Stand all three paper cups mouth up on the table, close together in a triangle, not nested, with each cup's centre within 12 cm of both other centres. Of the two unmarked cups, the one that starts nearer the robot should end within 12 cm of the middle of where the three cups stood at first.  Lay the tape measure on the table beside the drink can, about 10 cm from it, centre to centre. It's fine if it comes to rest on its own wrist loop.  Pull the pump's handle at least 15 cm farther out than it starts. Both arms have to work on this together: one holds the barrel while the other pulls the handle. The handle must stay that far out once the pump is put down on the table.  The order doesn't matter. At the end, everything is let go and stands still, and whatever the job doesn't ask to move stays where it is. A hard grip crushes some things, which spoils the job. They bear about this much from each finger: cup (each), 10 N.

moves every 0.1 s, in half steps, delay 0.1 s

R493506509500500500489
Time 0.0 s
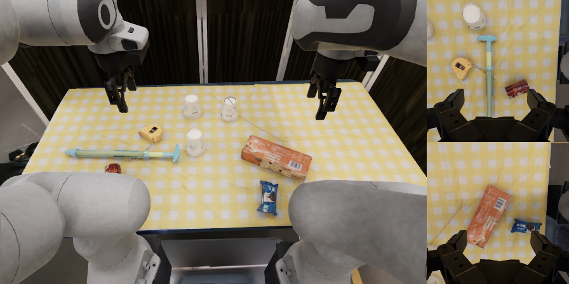C550 R565616376500600496498496400085e562529261 L441615382502600499497499400085e437530264

R488510517500500500489
R471524537500500500492
R463530552
R470524541
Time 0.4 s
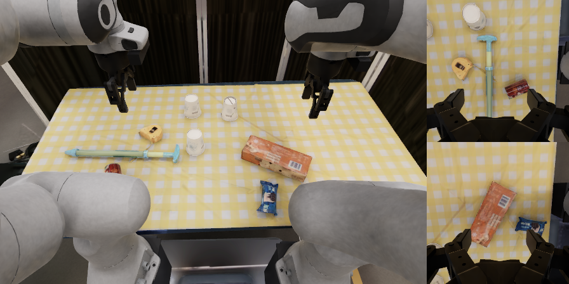C550 R560620382500600497499497400074e562527267 L441615382502600499497499400085e437530264

R471522539
R468522543502498500500
R457534554
R470528539
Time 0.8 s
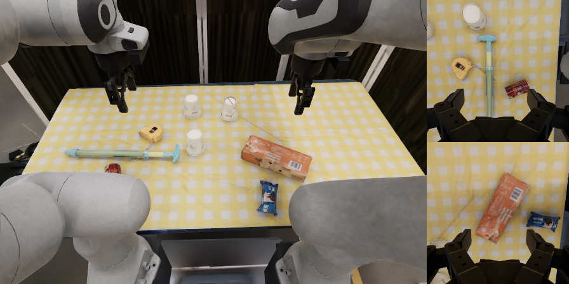C550 R554626391500600498500498400074e562524278 L441615382502600499497499400085e437530264

R475520536
R470518543
R457532554
R470530541
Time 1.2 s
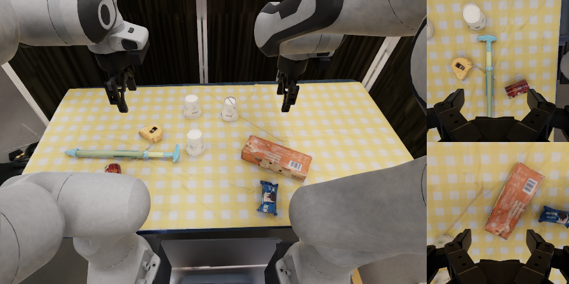C550 R547631399500600497500497400074e561522289 L441615382502600499497499400085e437530264

R475522536502500500500
R470520541
R459532554
R472528541
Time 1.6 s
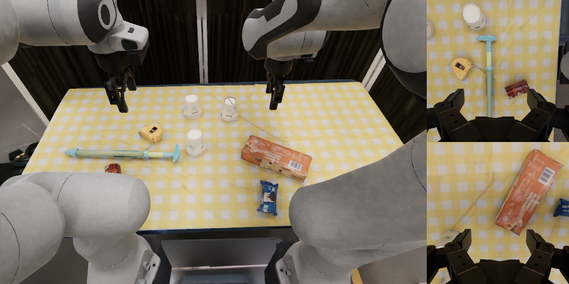C550 R540636408500600498500498400074e560522301 L441615382502600499497499400085e437530264

R477522538500498500500
R472520541
R457534554
R472530541
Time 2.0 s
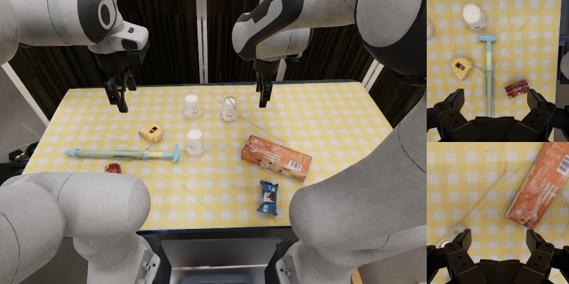C550 R534642416500600499501499400074e559523312 L441615382502600499497499400085e437530264

R475522538
R472518541
R457532554502498500500
R472530541
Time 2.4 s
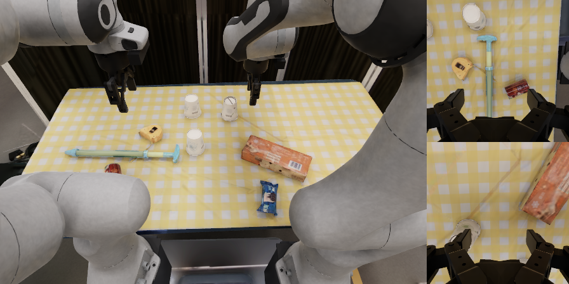C550 R528647425500600499501499400074e557527324 L441615382502600499497499400085e437530264

R477524538
R472520541
R461530552
R471528539
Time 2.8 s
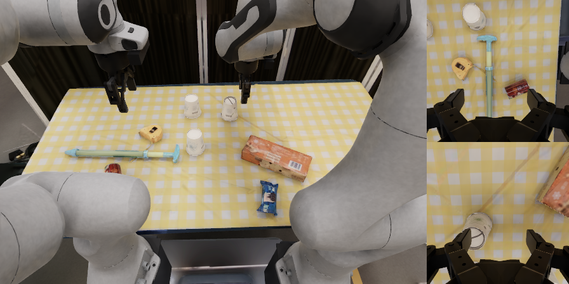C550 R521652433500600500502500400074e556531333 L441615382502600499497499400085e437530264

R483516532
R484510524
R480516524
R484518522
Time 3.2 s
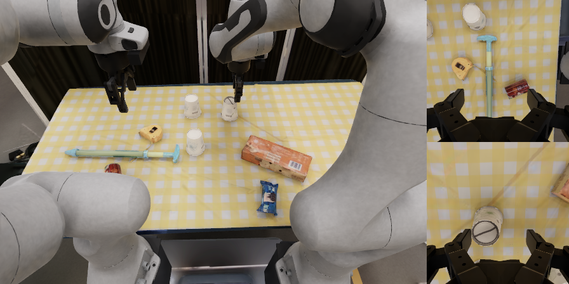C550 R517656439500600500502500400074e554535340 L441615382502600499497499400085e437530264

R490512519502498498500
R491506515
R491508511
R493510513
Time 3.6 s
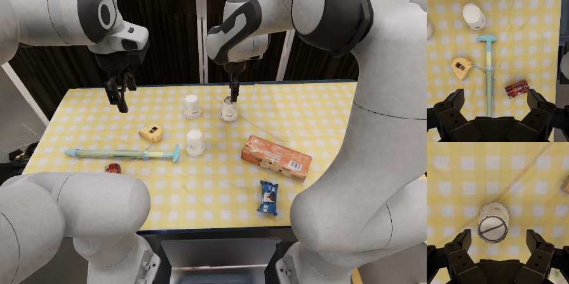C550 R515657441500600500503500400074e553538344 L441615382502600499497499400085e437530264

R495510514
R491508513
R495504509
R498502502
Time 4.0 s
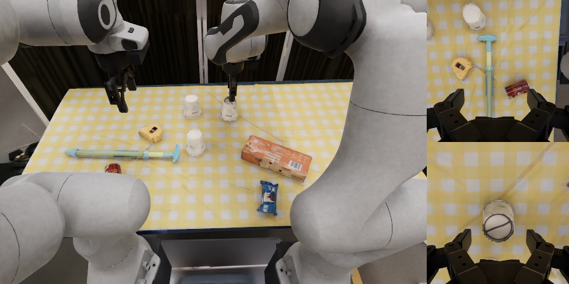C550 R514658444500600500503500400074e552539345 L441615382502600499497499400085e437530264

hold
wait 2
R502510500
R500518500
R500534500
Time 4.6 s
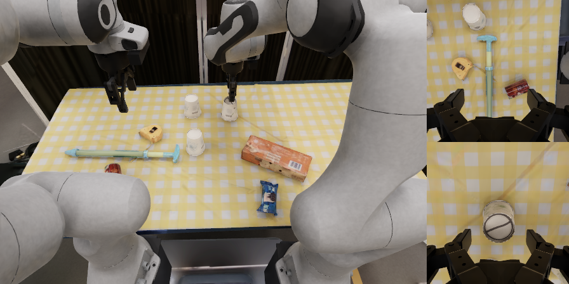C550 R514660443501600500503500400074e552540347 L441615382502600499497499400085e437530264

R500540502
R500532502
R500524502
R500518500
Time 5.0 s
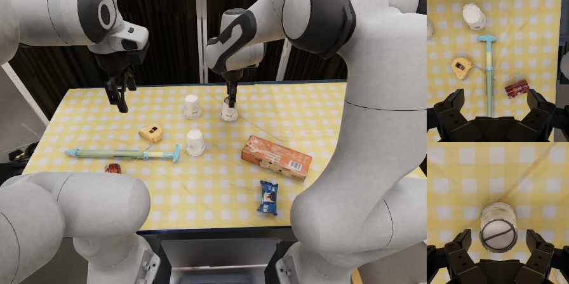C550 R514666444500600500503500400074e552543349 L441615382502600499497499400085e437530264

R500522500
R500520502
R500516502
R500508502
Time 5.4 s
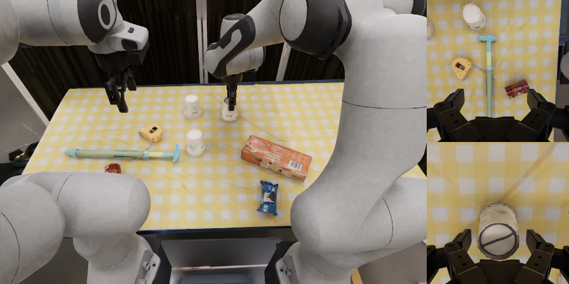C550 R514670443500600500503500400074e551544351 L441615382502600499497499400085e437530264

R500510502
R500514502
R500514502
R498508502
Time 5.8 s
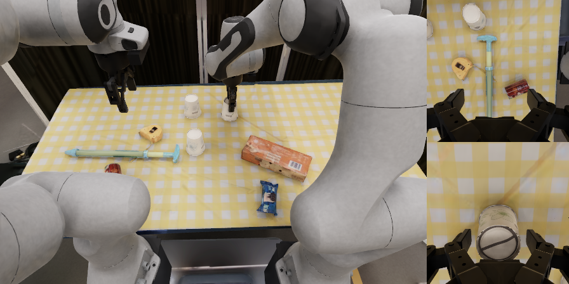C550 R515672443500600500503500400074e551545351 L441615382502600499497499400085e437530264

R498502502
hold
hold
hold
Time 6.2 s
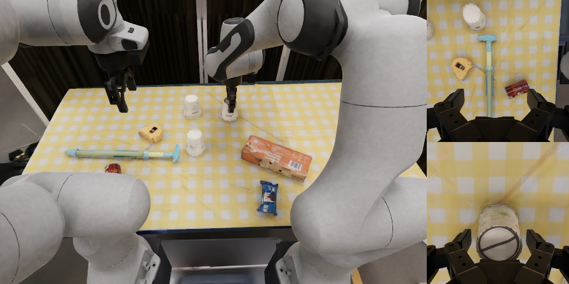C550 R514673444500600500503500400074e551545352 L441615382502600499497499400085e437530264

hold
R500500500500500500483
R500500500500500500483
R500500500500500500486
R500500500500500500494
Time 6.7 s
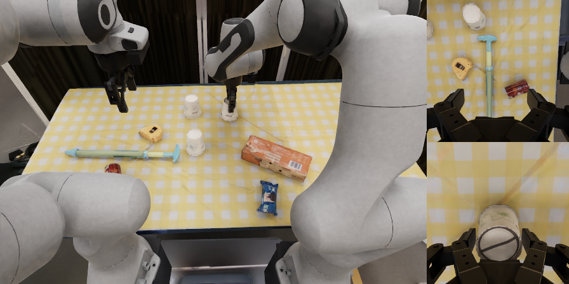C550 R514673444500600500503500400057e551545352 L441615382502600499497499400085e437530264

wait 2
R500486500
R500472500
R500444498
R500428496
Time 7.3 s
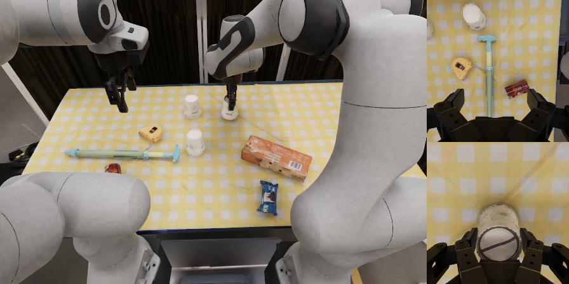C550 R515668444501600501502501400057e551543350 L441615382502600499497499400085e437530264

R500438496
R500458498
R500488498
hold
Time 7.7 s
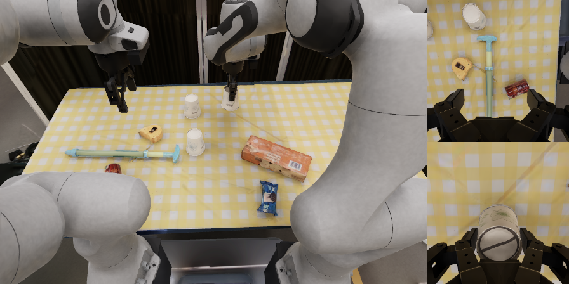C550 R515658444501600501502501400057e552540346 L441615382502600499497499400085e437530264

hold
hold
hold
hold
hold
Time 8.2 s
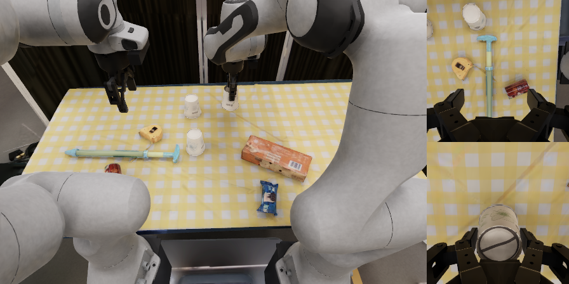C550 R514658444501600500502500400057e552539345 L441615382502600499497499400085e437530265

R498492496499500506500 L509504509500500498500
R495484494499500510500 L516506519500500496500
R495470490500500516500 L534514539499500490500
R493464487500500520500 L545518550499500486500
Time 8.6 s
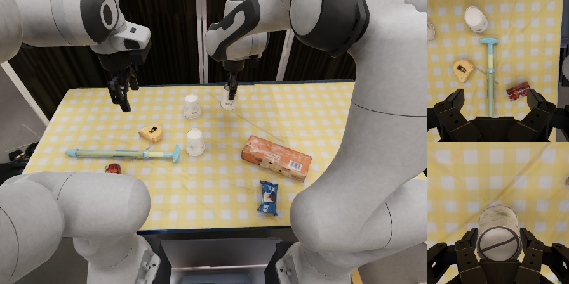C550 R514655443494600500502500400057e554538344 L444616386505600499497499400085e437528268

R493472487500500518500 L538516543501500488500
R495472488500500518500 L536514541501500490500
R489468487500500522500 L540512544501500488500
R491458485500500526500 L549518556499500486500
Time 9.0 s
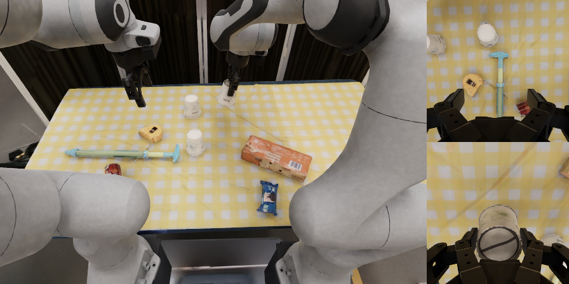C550 R511648440479598499502500400057e557534339 L452619395514599500498500400085e436525279

R497470486500500516500 L534516543499500490500
R493478489500500516500 L532512539499500490500
R487478491500500520500 L538510541501500488500
R493468489500500526500 L549520556501500486500
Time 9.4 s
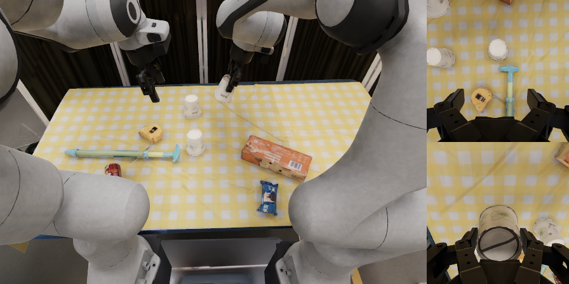C550 R510642438465594499502500400057e559532335 L460623404521598500498500400085e437522291

R501476490500500518500 L536518541499500490500
R495484492500500518500 L534512539499500490500
R492490497500500520500 L538508543501500488500
R495486494500500524500 L549518556500500484500
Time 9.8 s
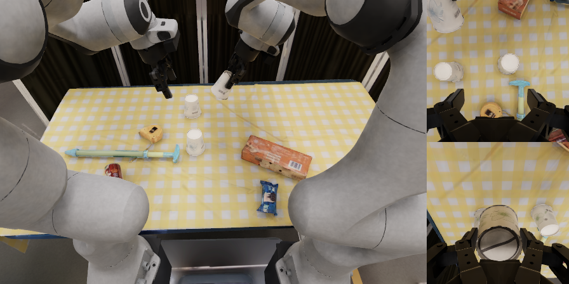C550 R509638436452588499502500400057e561530332 L468626412529596500498500400085e438522302

R502490496500500516500 L534518541499500490500
R498494496500500518500 L532512539499500488500
R494496499500500524500 L540510542501500486500
R498498500498500526500 L549518552500500482500
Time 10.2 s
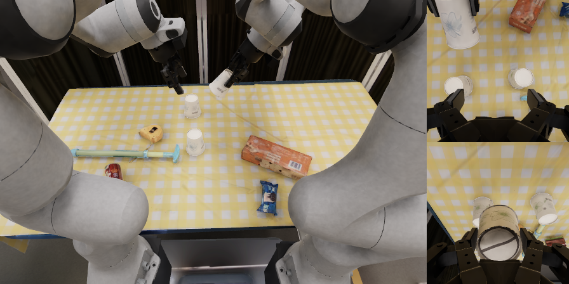C550 R508636436439580499502500400057e563530332 L476629421538593500498500400085e440522312

R502502502499500514500 L527516536499500490500
R494498503500500518500 L521506526500500484500
R492494503500500526500 L522500524500500478500
R502500502500500526500 L525508526500500478500
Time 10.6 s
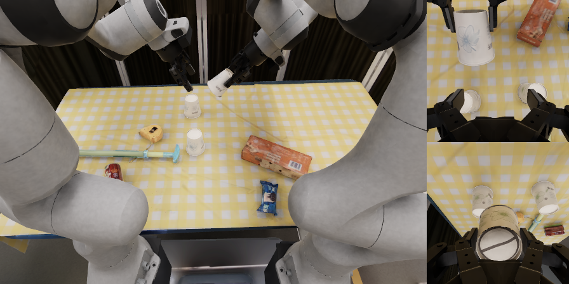C550 R508635435428569498502500400057e565531334 L481631427549587500499500400085e441524321

R506502503499500528500 L518510520500500474500
R492494501499500534500 L515498513501500466500
R494494501500500540500 L507496507500500460500
R502498504500500540500 L505502510500500460500
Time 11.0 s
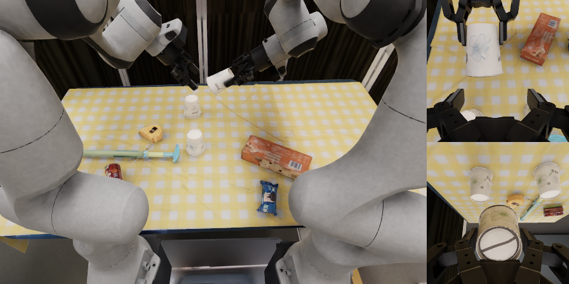C550 R508634435414550498502500400057e570534339 L484633430567574500500500400085e441526327

R498496502500498540500 L511502511500500458500
R496494504500500538500 L511500509500498460500
R496496502500500538500 L509498509502498460500
R498496500500500538500 L511496509502500460500
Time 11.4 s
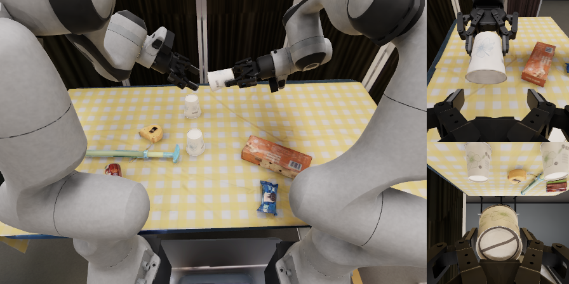C550 R508633435403523498502500400057e577540346 L486633432586552501501500400085e439529335

R498496502499500534500 L509500509500500460500
R500498504499500530500 L505500512500500460500
R498498502500500520500 L507498511500498460500
R498500502499500512500 L507498511500498460500
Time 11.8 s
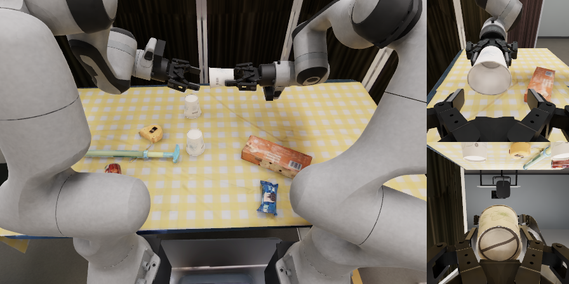C550 R508632435400501498502500400057e582546351 L487633433597525502502499400085e436535345

L507498509501500466500
L507498509501500468500
L505496508502500478500
L505498506501500486500
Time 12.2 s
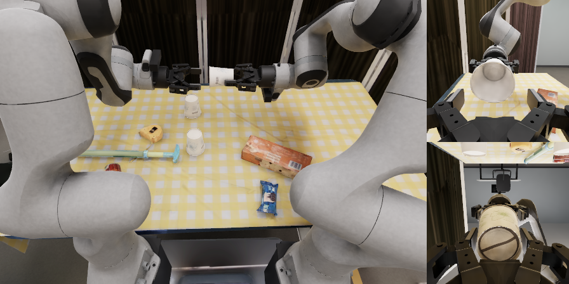C550 R508632435400500498502500400057e583548352 L488633434600502502502499400085e434541353

L502498504
L500496504
hold
hold
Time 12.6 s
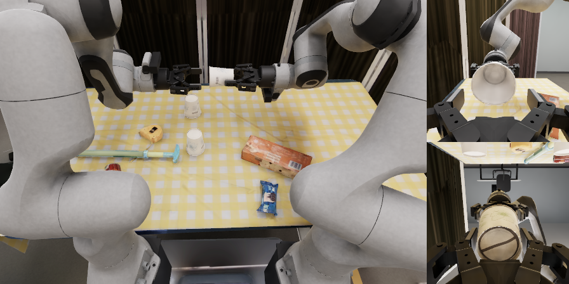C550 R508632435400500498502499400057e583548352 L489633435600500502502499400085e433542355

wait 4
L508498499
L514498501
L530498503
L543498506
L551496505
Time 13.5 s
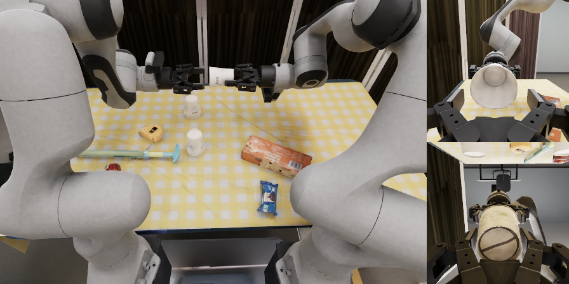C550 R508632435400500498502499400057e583548352 L494632435600500502502499400085e435542355

L549496505
L532496503
L520498502
L506498501
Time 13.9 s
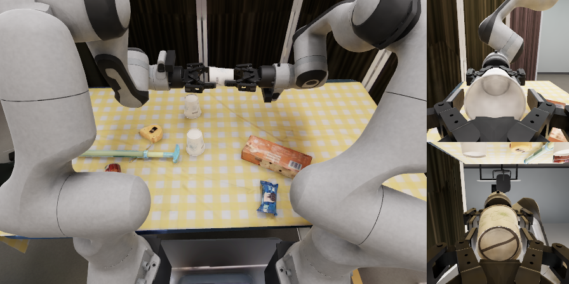C550 R508632435400500498502499400057e583548352 L502632436600500502502499400085e437542355

hold
L500500500502498502484
L500500500502498502484
L502500498500500500488
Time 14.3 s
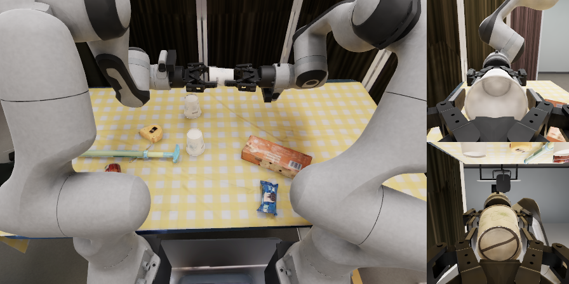C550 R508632435400500498502499400057e583548352 L502632436600500502502500400072e437542355

hold
R500500500500500500529
R500500500500500500529
R510500501500500500526 L500502502500500504500
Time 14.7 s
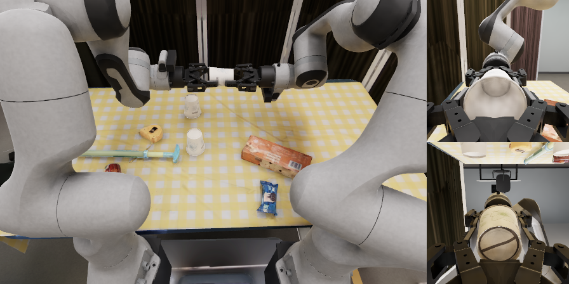C550 R507632435400500498502499400067e584548352 L502632436600500502502500400069e438541354

R520500502500500500518 L498502502501500508500
R544498500500500500509 L500504500500500520500
R560498500 L500502498499500528500
R572498499 L500502496499500532500
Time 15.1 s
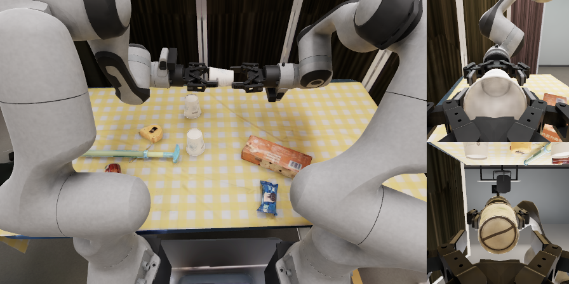C550 R515632436400500498502499400085e586548352 L502633436599513502502500400069e439539351

R572500499 L500504496499500530500
R554500499 L498508498498500524500
R552500499 L500508498499500528500
R554498501 L498508498499500536500
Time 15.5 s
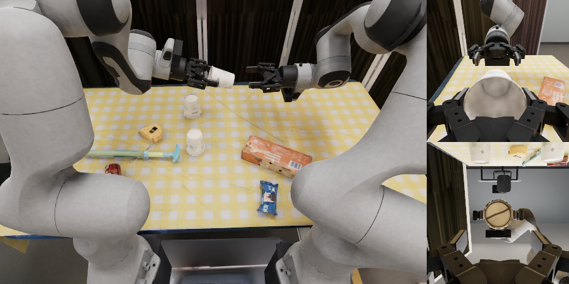C550 R528633436400500498502499400085e590550351 L502634436595532502502500400069e442534344

R548498501 L498506498500498542500
R534498499 L500502496498498540500
R506502497 L496512496498500538500
L496514498498500540500
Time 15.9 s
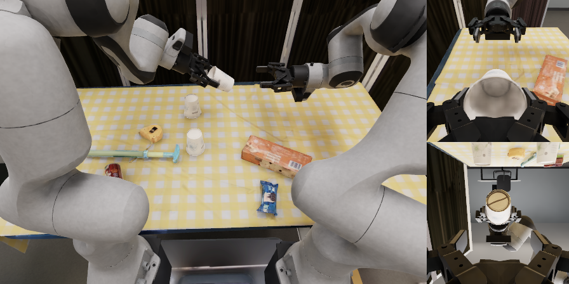C550 R535633436400500498502499400085e592550351 L502635436581558502502500400069e444530337

L496520502498500540500
L498526502500500540500
L496540502500500540500
L496550504500498540500
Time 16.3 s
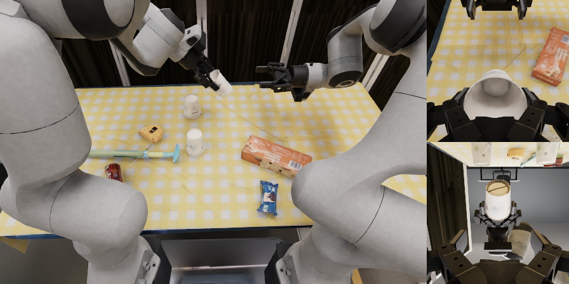C550 R535632436400500498502499400085e592550351 L501641436561579501502500400069e448530336

L499554506498498540500
L499552508498500540500
L495550509500500540500
L495550509500500540500
